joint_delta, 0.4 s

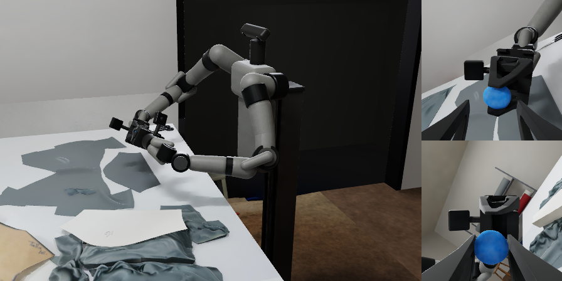R joints -31 50 -47 -95 102 26 -59, 502 -28 208, 16 93 34, 49 22 -85, 32. L joints -6 34 -15 -111 19 -21 -61, 501 3 213, 9 -100 1, -86 -9 -50, 49. Torso joints 695. Base. Camera 896 1673 806, -35 -87 -34, -93 37 0

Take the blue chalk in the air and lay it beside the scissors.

R483541515556474568458495 L511529527500533483479501 B500500500
